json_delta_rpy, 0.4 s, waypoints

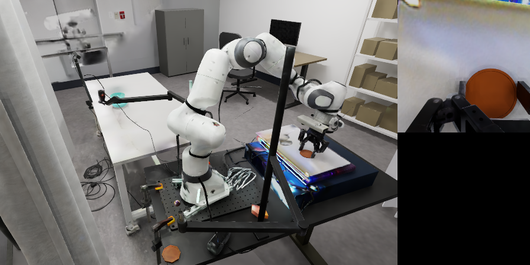R -40 -552 151, -3 25 -97, 99 17 1, 65. Camera -766 255 836, 81 -28 -51, -33 -94 0

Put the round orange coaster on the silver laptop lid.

{"arm": {"position": {"x": 1.6, "y": -4.0, "z": -0.2}, "rotation": {"roll": -0.5, "pitch": 0.9, "yaw": 0.1}, "grip": 0.29}}
